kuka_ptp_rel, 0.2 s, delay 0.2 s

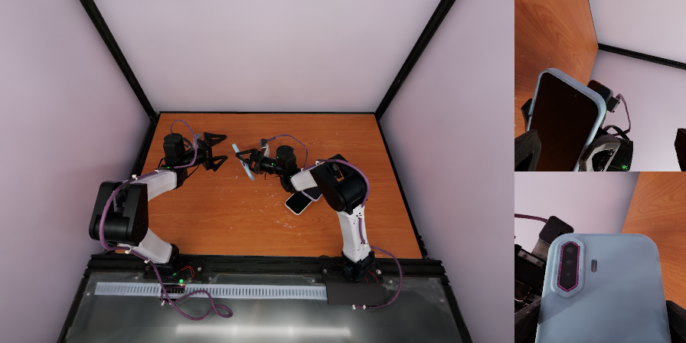R joints 35 124 60 59 -38 69, 385 81 124, 31 95 -7, 28 -16 -95, 75. L joints -4 92 43 29 51 -86, 395 143 177, 53 -82 -21, 28 -6 96, 89. Camera -118 0 851, 52 2 -85, 2 -100 -2

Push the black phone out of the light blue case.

R: PTP_REL {A1 1.56, A2 0.22, A3 2.72, A4 -6.65, A5 -0.84, A6 -9.55}
R: GRIP(34.1)
L: PTP_REL {A1 2.39, A2 -2.40, A3 3.05, A4 -14.82, A5 -0.97, A6 3.39}
L: GRIP(89.2)
